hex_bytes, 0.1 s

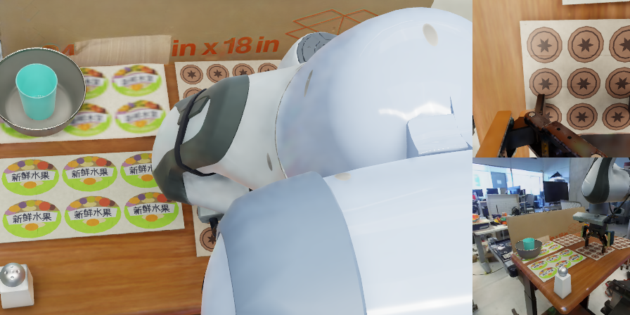R 183 859 362, -1 100 0, -13 0 99, 85. Camera 861, 17 88 44, 98 -19 0

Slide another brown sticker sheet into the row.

7FA8377FE8027FC7EB078
